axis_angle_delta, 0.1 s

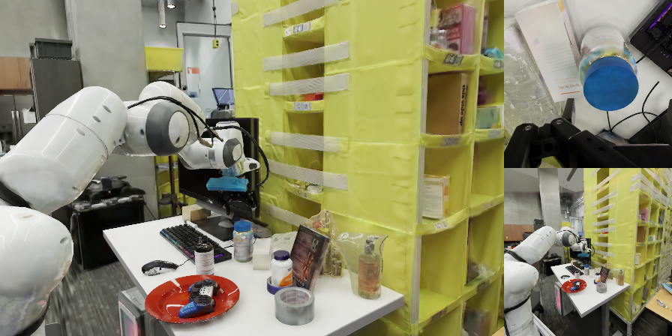R 806 158 163, 21 4 -98, -19 98 0, 87. Camera -164 -509 503, 84 53 -14, 53 -85 -4

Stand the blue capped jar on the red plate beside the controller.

position: 0.3 -0.4 -0.4; rotation: -0.42 0.85 -0.33 0.6; gripper: 8.8
